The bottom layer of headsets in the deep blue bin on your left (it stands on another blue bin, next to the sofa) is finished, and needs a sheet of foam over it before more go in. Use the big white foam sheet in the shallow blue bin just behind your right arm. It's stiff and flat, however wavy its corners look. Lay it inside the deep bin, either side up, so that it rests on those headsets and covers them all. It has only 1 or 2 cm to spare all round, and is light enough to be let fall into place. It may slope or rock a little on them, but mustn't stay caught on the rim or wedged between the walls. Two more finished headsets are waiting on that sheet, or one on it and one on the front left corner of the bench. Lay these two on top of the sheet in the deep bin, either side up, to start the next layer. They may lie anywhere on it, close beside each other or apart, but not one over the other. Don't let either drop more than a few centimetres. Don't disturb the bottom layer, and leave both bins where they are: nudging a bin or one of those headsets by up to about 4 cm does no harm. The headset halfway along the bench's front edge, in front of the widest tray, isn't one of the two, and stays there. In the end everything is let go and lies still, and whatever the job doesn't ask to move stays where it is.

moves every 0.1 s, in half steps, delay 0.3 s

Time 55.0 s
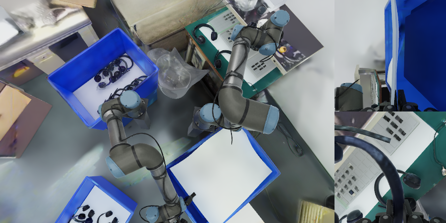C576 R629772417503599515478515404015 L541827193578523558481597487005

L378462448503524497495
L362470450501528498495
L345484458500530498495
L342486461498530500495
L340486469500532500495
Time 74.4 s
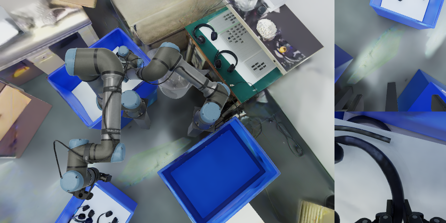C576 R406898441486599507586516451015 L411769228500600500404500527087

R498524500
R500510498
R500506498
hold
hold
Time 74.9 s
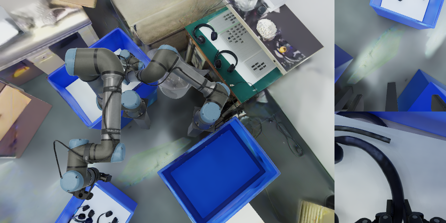C576 R406909441486599507586516451015 L411769228500600500404500527087

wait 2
R501502498500500498530
R502500500500500498530
R502500500500500500530
R499496502500500502521
R499484502500500500509
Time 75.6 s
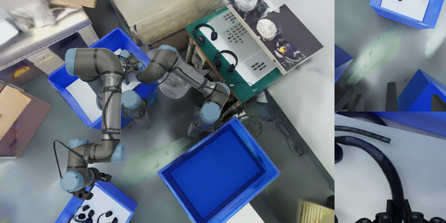C576 R406909441487599507586515451024 L411769228500600500404500527087

R500472502
R499436502
R499410502
R499378502
R499364502
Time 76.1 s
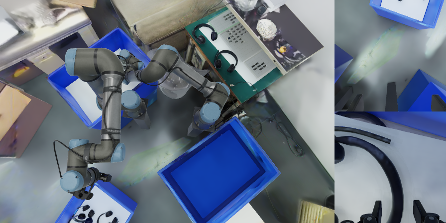C576 R406907441487599507586515451045 L411769228500600500404500527087

R499348502
R499344502
R499342502
R500342502
R500342502
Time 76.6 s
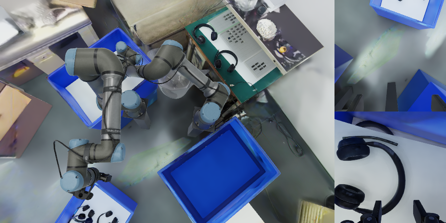C576 R406875441487599507586515451045 L411769228500600500404500527087

R499338502
R499344502
R499348502
R500386502
R499416502
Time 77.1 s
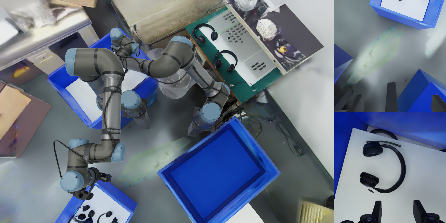C576 R406844441487599507586514451045 L411769228500600500404500527087

R500460502
R499478502
R500494500
R500494500
R500494500
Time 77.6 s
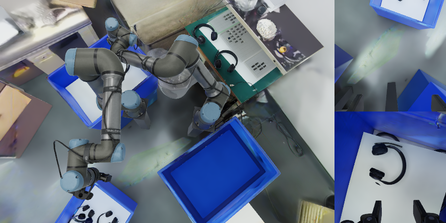C576 R406824441487599507586515451045 L411769228500600500404500527087

hold
hold
hold
hold
R518494514
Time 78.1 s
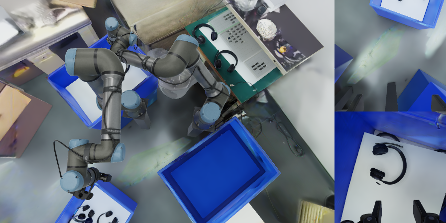C576 R406823441487599507586515451045 L411769228500600500404500527087

R538490530500504498500
R583476560497510497500
R612466579496514493500
R640458593496516493500
R644456590496518493500
R651454584494518493500
R653456580494518493500
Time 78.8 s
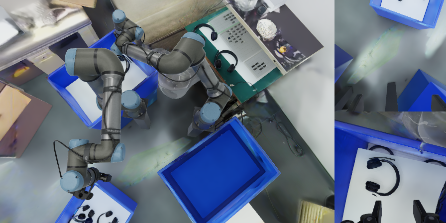C576 R421819453490599507583512445045 L411769228500600500404500527087

R655454571494518493500
R658452566494518493500
R664454556492518494500
R666452554492518494500
R664454548492518494500
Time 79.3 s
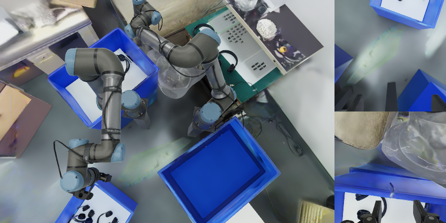C576 R456808471496600503575505434045 L411769228500600500404500527087

R664458548492518494500
R661470559495518495500
R660482572495520495500
R658494581492520494500
R660502580490520494500
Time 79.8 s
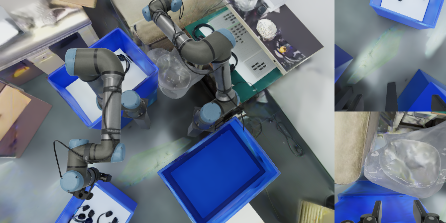C576 R494799483502600497564497423045 L411769228500600500404500527087

R662502573490520494500
R667504568493520496500
R664504556491518496500
R663504551491518496500
R624504535493514496500
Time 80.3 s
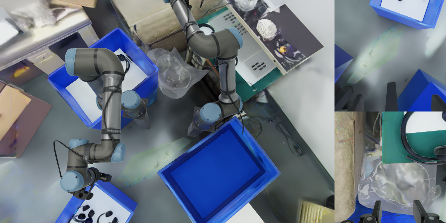C576 R535796502505599491549489414045 L411769228500600500404500527087

R591504525495510497500
R539506509
R517504504
R500506500
hold
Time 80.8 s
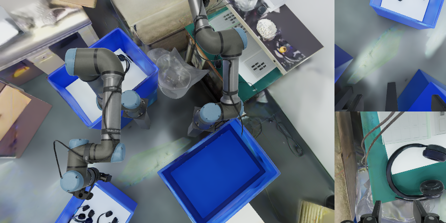C576 R560796509506599486541485410045 L411769228500600500404500527087

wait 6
R500522500
R500544500
R500594498
R500626498500498500500
R499646496
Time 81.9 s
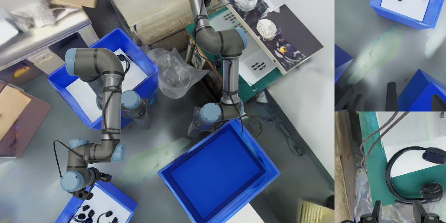C576 R561799510506599485540484410045 L411769228500600500404500527087

R499644496500496500500
R502624491
R504606491
R504576491
R504560493
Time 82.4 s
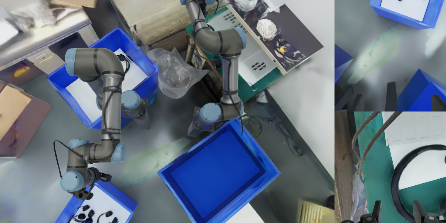C576 R561827509506599485542484411045 L411769228500600500404500527087

R505534495
R503522495
R503508497
R501504498
hold
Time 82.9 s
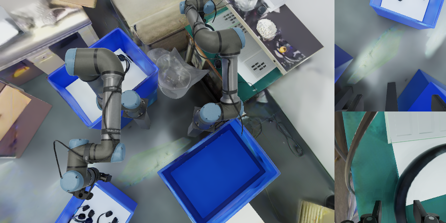C576 R562842508506599485542484411045 L411769228500600500404500527087

hold
R502502500500500500460
R502502500500500500460
R500502500500500500460
R500502500500500500471
